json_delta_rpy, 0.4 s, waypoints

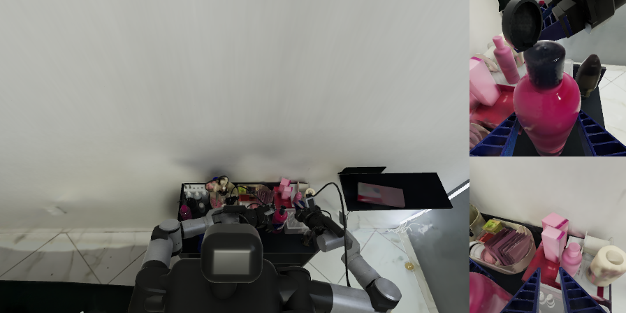R 435 -343 196, 82 34 -46, 37 -93 -2, 25. L 376 -260 152, 19 -91 -37, -98 -21 0, 67. Camera -113 -26 1412, 56 -1 -83, 0 -100 1

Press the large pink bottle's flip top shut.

{"right": {"position": {"x": 2.6, "y": 6.6, "z": 13.7}, "rotation": {"roll": -2.2, "pitch": 1.4, "yaw": 3.9}, "grip": 0.18}, "left": {"position": {"x": 0.2, "y": 0.4, "z": 0.8}, "rotation": {"roll": 0.1, "pitch": 0.2, "yaw": -0.1}, "grip": 0.57}}
